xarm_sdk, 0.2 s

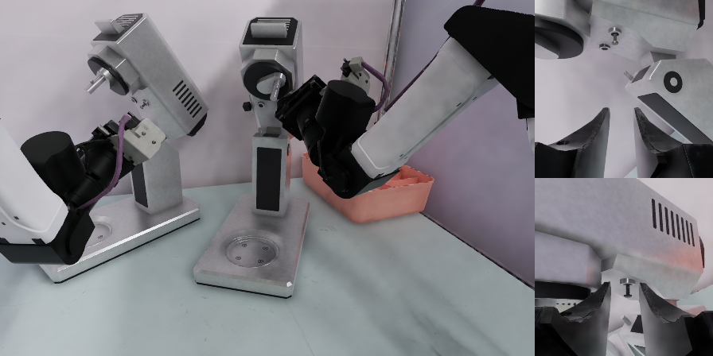R 515 -165 278, 94 -12 31, 10 -79 -61, 26. L 531 153 223, 86 -39 33, -2 -67 -74, 20. Camera -114 55 399, 89 -25 -38, -27 -96 2
right.set_servo_cartesian([514.7, -165.0, 278.0, -63.1, -47.0, -117.8])
right.set_gripper_position(254)
left.set_servo_cartesian([531.5, 152.6, 222.7, -65.8, -35.3, -129.2])
left.set_gripper_position(193)

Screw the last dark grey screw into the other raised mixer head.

right.set_servo_cartesian([517.2, -161.2, 269.8, -67.5, -50.5, -114.5])
right.set_gripper_position(261)
left.set_servo_cartesian([531.4, 152.5, 222.7, -65.8, -35.3, -129.2])
left.set_gripper_position(195)
